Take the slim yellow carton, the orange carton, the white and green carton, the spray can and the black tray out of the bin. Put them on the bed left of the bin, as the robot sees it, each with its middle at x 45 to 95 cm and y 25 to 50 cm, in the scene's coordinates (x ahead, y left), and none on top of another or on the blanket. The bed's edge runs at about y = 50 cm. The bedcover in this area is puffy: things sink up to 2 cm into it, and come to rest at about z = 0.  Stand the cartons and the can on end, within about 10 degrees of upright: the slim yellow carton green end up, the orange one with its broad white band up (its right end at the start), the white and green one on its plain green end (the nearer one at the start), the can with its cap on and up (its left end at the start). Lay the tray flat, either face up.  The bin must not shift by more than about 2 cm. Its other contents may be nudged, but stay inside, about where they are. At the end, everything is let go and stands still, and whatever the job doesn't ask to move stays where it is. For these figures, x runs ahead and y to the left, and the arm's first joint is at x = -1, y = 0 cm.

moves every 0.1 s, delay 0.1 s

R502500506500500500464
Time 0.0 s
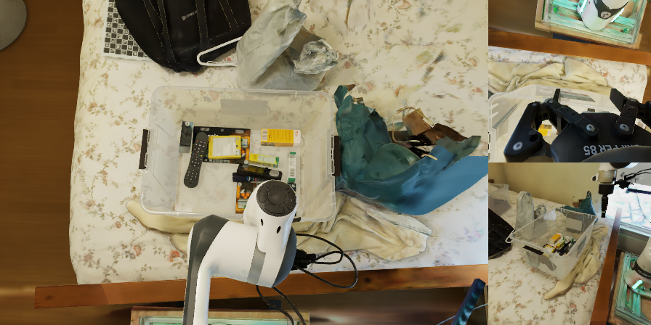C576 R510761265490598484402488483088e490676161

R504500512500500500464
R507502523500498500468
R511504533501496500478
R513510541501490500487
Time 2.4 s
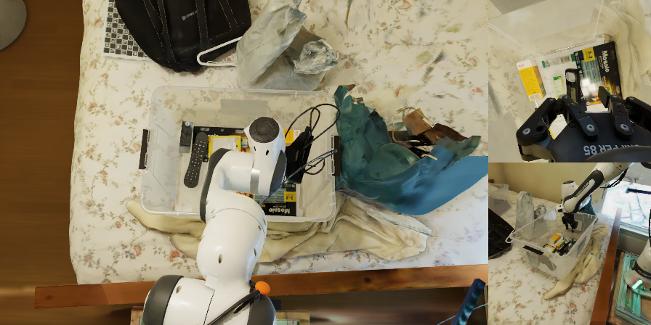C576 R528815322513599496474499403052e492682231

R505534508501497502500
R504527508
R503521507
R502512507
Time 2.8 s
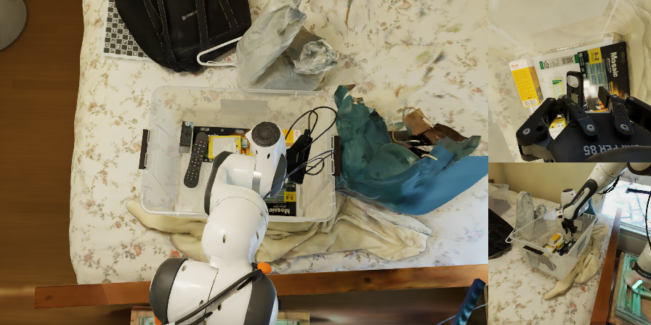C576 R529825323513599496477499403052e493687238

R501506506
R500502506
R500500506
R500500505
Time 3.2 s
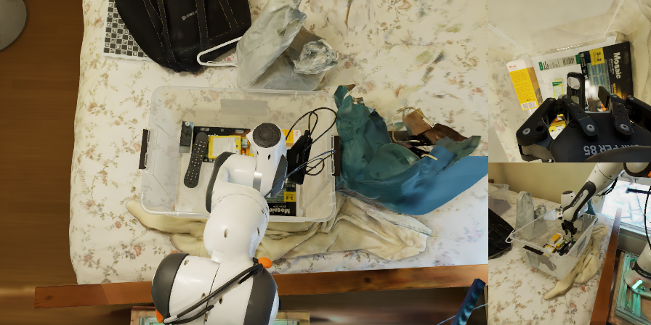C576 R529828323513599496477499403052e493688240

R500500505
R500500504
R500500502
R500501501
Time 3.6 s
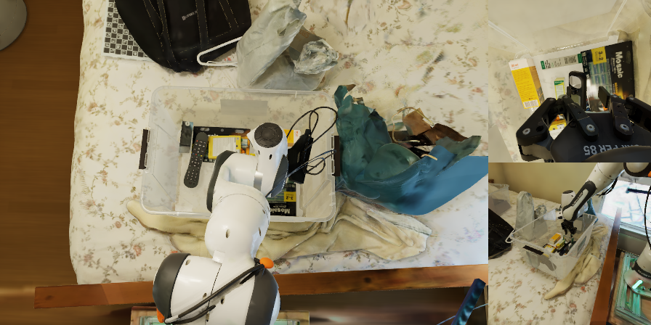C576 R529827324511599497478500403052e494688240

hold
hold
hold
hold
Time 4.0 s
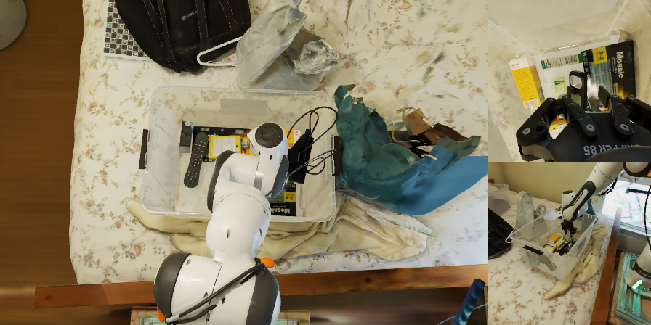C576 R529828325511599497478500402052e494689240

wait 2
R501507500
R502514500500499499500
R503525500500497500500
R504533500500495500500
R504537499500496500500
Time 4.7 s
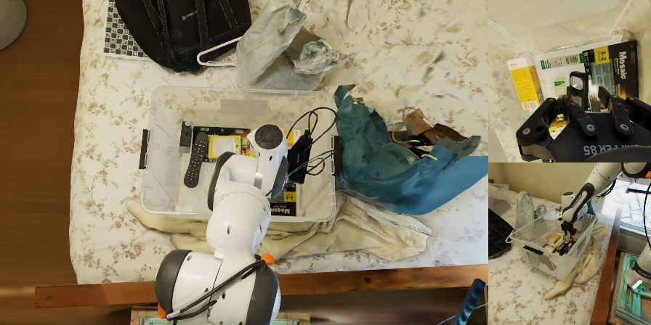C576 R530831325511599498479500402052e494690242

R505536500500497500500
R504532500
R503528502
R503523502
